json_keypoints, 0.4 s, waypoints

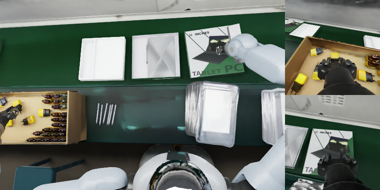R 618 -223 103, 37 7 -93, 20 -98 1, 33. L 318 801 181, 64 17 -75, 26 -96 0, 38. Camera 135 5 1192, 23 15 -96, 3 -99 -14
{"right": {"points": [573.6, -231.7, 214.5, 612.8, -197.1, 103.2, 623.4, -249.5, 103.5]}, "left": {"points": [241.2, 780.5, 271.4, 325.4, 773.5, 181.5, 310.2, 829.0, 181.3]}}

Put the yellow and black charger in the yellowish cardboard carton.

{"right": {"points": [573.4, -231.7, 214.4, 612.6, -196.9, 103.1, 623.4, -249.8, 103.4]}, "left": {"points": [241.6, 781.5, 260.6, 320.6, 792.8, 170.4, 315.3, 812.1, 170.4]}}
